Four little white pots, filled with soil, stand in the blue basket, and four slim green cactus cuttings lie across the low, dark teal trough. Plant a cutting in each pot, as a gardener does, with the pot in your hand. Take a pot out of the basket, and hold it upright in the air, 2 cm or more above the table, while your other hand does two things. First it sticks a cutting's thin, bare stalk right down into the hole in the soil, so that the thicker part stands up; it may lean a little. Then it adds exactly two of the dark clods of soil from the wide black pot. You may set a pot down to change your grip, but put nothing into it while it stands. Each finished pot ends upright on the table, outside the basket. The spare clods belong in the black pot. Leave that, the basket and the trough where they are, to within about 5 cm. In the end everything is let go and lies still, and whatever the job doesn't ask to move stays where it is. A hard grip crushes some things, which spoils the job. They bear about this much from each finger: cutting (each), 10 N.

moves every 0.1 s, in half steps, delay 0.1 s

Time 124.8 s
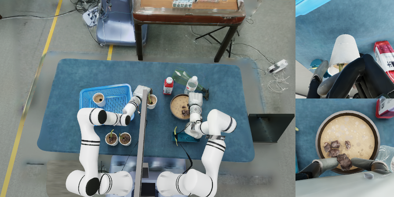C568 R560798357482598502510499600021e571697299 L494791362547587486527501596070e441692305

R413438484509516539490 L564500487
R410434482508518540490 L585500485
R416444486507514535490 L596498483
R427456489506512529490 L593500481
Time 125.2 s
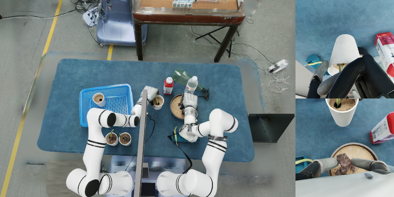C568 R544787353458590511522499598021e571692298 L505791360547587486527501596070e451692304

R435486498503506517490 L568502485
R438510507501502508490 L547502487
R454518509 L518502496
R467514508 L510502497
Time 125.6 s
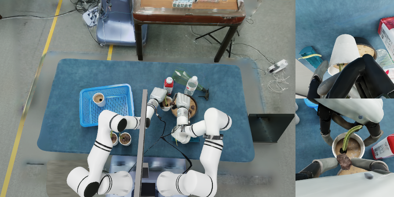C568 R530784353446583516527500596021e566694301 L519791358547587486527501596070e462694300

R484506506
R493500503
hold
hold
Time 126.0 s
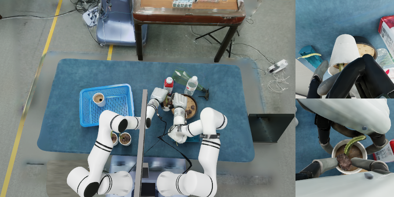C568 R527785354446583516528499596021e563696302 L520791358547587486527501596070e463694300

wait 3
R499500502500500500520
R499500502500500500520
R500500500500500500515
R500500500500500500505
hold
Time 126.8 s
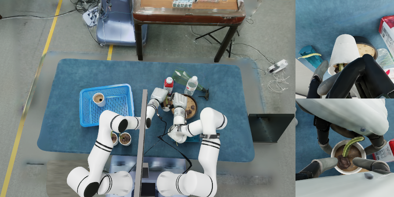C568 R527785354446583516528499596029e564696302 L520791357547587486527501596070e462694300

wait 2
R519492494 L483500503
R538486488 L466500505
R564494497497480488505 L433500514
R574504504492460477505 L412498520
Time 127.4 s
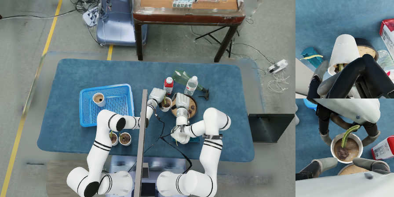C568 R531783353447584514525499597029e568694300 L516791357548587485528502596070e459693301

R569520517493446473507 L400498522
R552536523493436473506 L406498521
R550550516499430477507 L431498514
R547546509504434484506 L451500509
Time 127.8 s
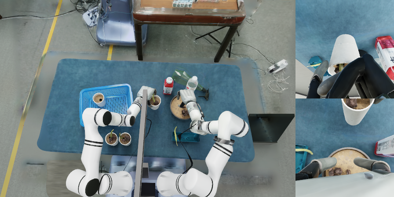C568 R542787357461592493485501599033e580688292 L499791361548587485527501596070e446692304

R544538500503456485505 L479500502
R536534501509458484506e546552467 L490500503
R532532501508466486505
R539538504513458482500
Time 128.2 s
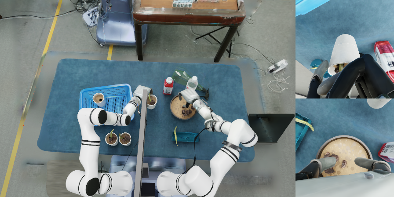C568 R548794358472595486455500589036e590697286 L495791362547587485527501596070e442692305

R530530502509466487500
R530552499509458477505
R528568505511448471505
R520560502509458477505
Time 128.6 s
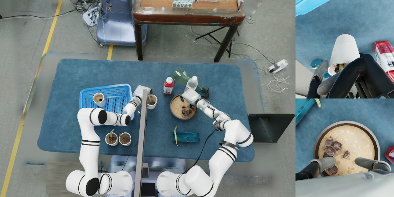C568 R555803360487598487433501574037e589705288 L495791362547587485527501596070e441692305

R513544499505474486500
R504522501502490494500
R503508500
hold
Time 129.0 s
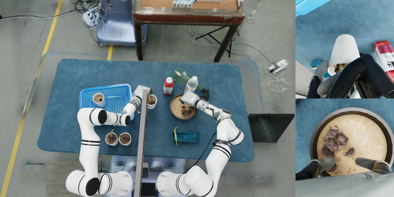C568 R557810360498599489422505563038e585713291 L494791362547587486527501596070e441692305

hold
hold
R500504500
R500512500
R501516498
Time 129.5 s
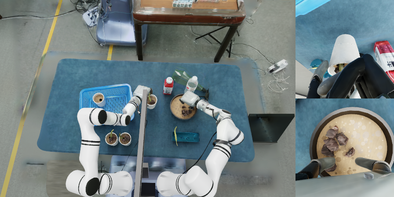C568 R557810360498599489422505563038e584714291 L494791362547587486527501596070e441692305

R502512497
R502512497
R503514500
R502516497
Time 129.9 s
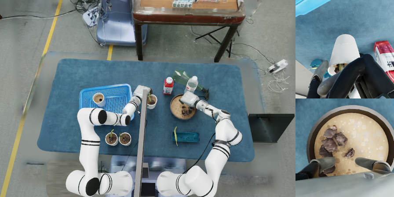C568 R557813360498599489422505563038e584716291 L494791362547587486527501596070e441692305

R502510497
R502512497
R503514500
R502518497
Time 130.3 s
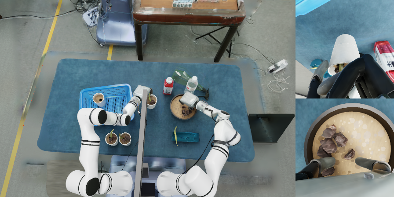C568 R557815360498599489422505563038e583719291 L494791362547587486527501596070e441692305

R502512497
R500508493
R497506490
R494506491
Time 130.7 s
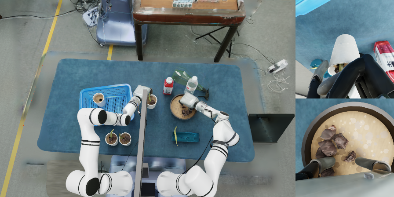C568 R556817359498599489422505562038e583720291 L494791362547587486527501596070e441692305

R496504492
R494502488
R494502488
R497500493
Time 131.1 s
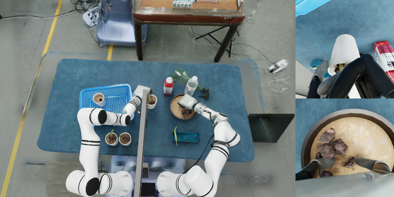C568 R555818357498599489422505562038e583720290 L494791362547587486527501596070e441692305

hold
hold
hold
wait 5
R500502500500500500480
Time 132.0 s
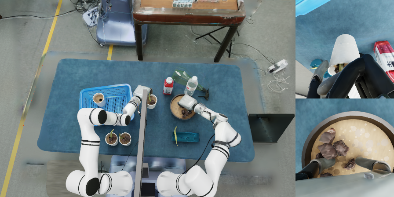C568 R555818357498599489422505563038e584719290 L494791362547587486527501596070e441692305

R500506500500500500480
R500508500500500500477
R500508500499500502489
R500508500499500502488
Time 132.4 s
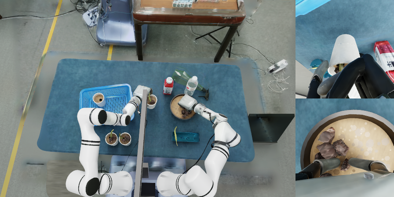C568 R555819357498599489422505563013e584720290 L494791362547587486527501596070e441692305

R500506497500498500493
R498504496
hold
R500482497
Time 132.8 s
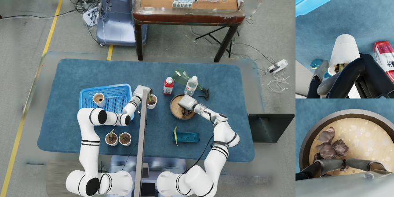C568 R555819357497599489422505563005e584720290 L494791362547587486527501596070e441692305

R500464497
R499442504500524500500
R496434505500546500500
R498446506499554504500
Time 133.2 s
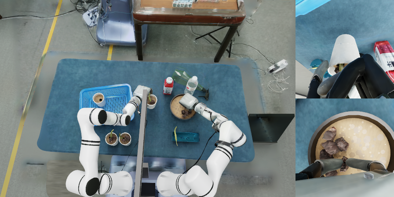C568 R555811358499600491428505570005e588713288 L494791362547587486527501596070e441692305

R495472494495542506500
R481476489493542513500
R491482491494538508500
R501476498498552503500e450452553
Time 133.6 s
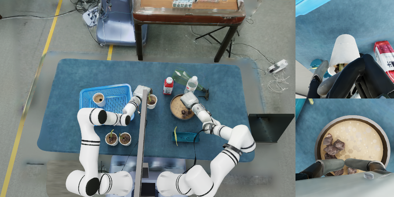C568 R554805357494599491451505587000e593707284 L494791362547587486527501596070e441692305

R504470498499564502500
R500472500500552500500
R503482500500536500500
R500494497500516500500
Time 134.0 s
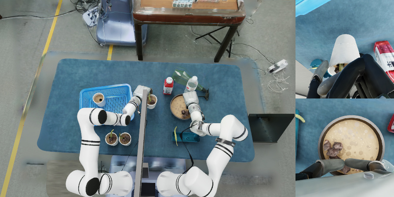C568 R555799357491599493485505599000e583700293 L494791362547587486527501596070e441692305

R496498499
hold
hold
R506512512502494501514
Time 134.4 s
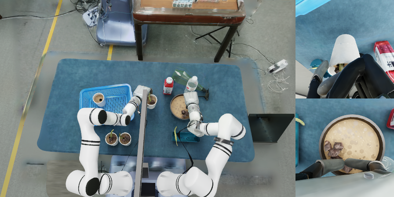C568 R555799357490599494489505599000e582700293 L494791362547587486527501596070e441692305

R515524521502488504510
R536544536504480505525
R545558547506472505522
R541550535504476501521
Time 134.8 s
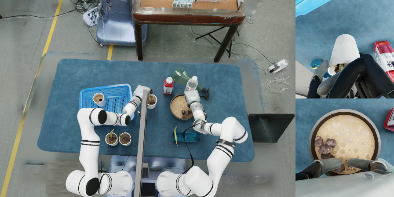C568 R559804363487599496479501598017e586706290 L494791362547587486527501596070e441692305

R530536519503482500512
R509514511502490501507
R508506503
hold
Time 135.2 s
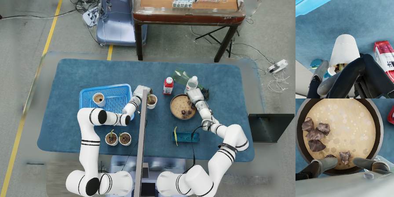C568 R564810367486599496469500595030e591715285 L494791362547587486527501596070e441692305

hold
hold
R499506502
R499512502
R500516500
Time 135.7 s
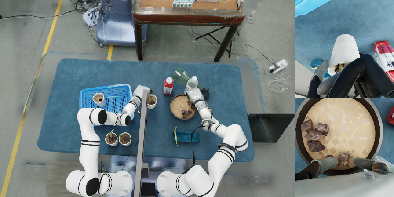C568 R563811367486599496468499595030e590716285 L494791362547587486527501596070e441692305

R503512500
R503512500
R502514501
R501518498
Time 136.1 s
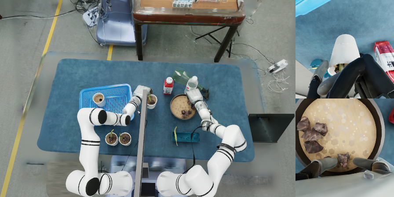C568 R563813368486599496468499595030e590718285 L494791362547587486527501596070e441692305

R501514498
R503512500
R503514500
R503516500
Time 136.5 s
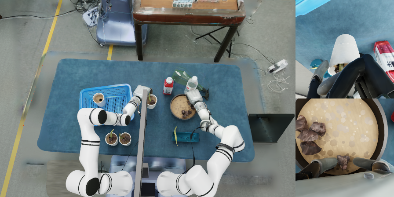C568 R563816368486599496468499595030e589721285 L494791362547587486527501596070e441692305

R501514498
R503506500
hold
hold
